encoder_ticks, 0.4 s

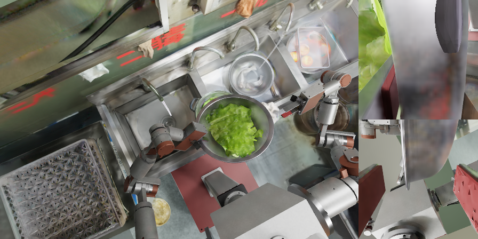R joints 109 -57 -65 -88 121 116 55, 306 -382 279, -4 100 -9, -42 -9 -90, 52. L joints -134 -94 139 -99 -76 99 95, 360 6 213, -42 -56 -72, -19 82 -53, 16. Camera 401 123 1179, 11 -6 -99, -45 -89 0
3285,1396,1311,1046,3427,3372,2672,52,529,983,3629,924,1189,3173,3131,16

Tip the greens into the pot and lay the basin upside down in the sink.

3277,1395,1287,1001,3423,3323,2692,52,529,983,3629,924,1189,3172,3132,1
